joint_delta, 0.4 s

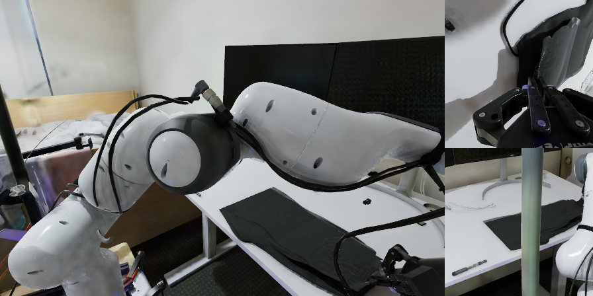R joints -40 42 -19 -72 44 80 -56, 488 -405 59, 18 66 -73, 4 74 68, 9. Camera 5 -478 500, 56 74 -37, 80 -60 0

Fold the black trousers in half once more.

R486503512505511507489491
